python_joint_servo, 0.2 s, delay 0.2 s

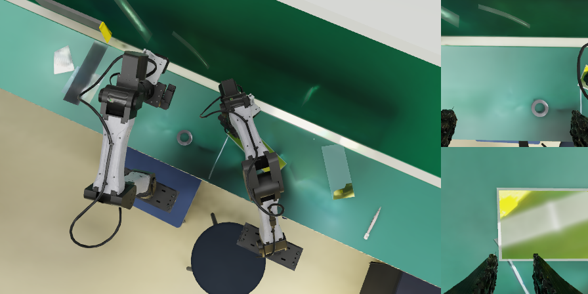R joints 41 127 101 -66 0 61, 314 40 40, -3 -3 -100, -35 -93 4, 31. L joints 12 76 100 -84 6 10, 271 273 324, 49 1 -87, 0 -100 -1, 94. Camera -12 -55 1403, 18 8 -98, 41 -91 0
right.servo_j([0.708, 2.217, 1.763, -1.158, 0.004, 1.060])
right.gripper.move(0.031)
left.servo_j([0.205, 1.323, 1.737, -1.473, 0.098, 0.180])
left.gripper.move(0.094)

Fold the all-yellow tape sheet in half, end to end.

right.servo_j([0.712, 2.236, 1.695, -1.040, 0.001, 1.071])
right.gripper.move(0.030)
